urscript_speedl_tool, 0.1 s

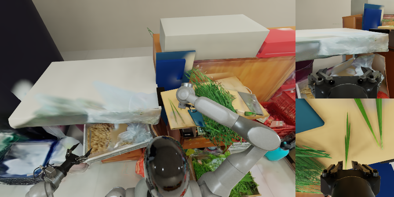R 228 722 721, 17 70 69, -97 -1 25, 25. L -420 832 400, 35 25 90, 93 -1 -36, 97. Camera 1527, -2 72 69, 100 3 0

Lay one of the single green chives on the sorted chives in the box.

speedl(in_tool([0.006, 0.002, 0.018, 0.00, 0.00, 0.00]), a=5) # right
rq_move(192) # right
speedl(in_tool([0.000, 0.000, 0.000, 0.00, 0.00, 0.00]), a=5) # left
rq_move(0) # left
